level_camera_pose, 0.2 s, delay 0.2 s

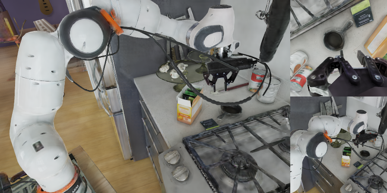R 293 441 674, 13 99 5, -98 12 16, 40. Camera 576, -6 55 83, 99 10 0
R573610419513599505402512516040

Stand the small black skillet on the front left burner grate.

R575615417512599500401512508040
